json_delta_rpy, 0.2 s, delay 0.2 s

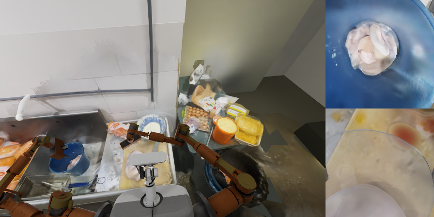R 477 189 142, 31 19 -93, 49 -87 -2, 75. L 484 747 91, 8 -14 -99, -92 -40 -2, 84. Camera -60 -57 1151, 66 -4 -75, -10 -99 -3

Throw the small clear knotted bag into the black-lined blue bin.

{"right": {"position": {"x": -15.2, "y": -32.2, "z": 26.4}, "rotation": {"roll": 2.0, "pitch": 0.9, "yaw": -1.0}, "grip": 0.85}}
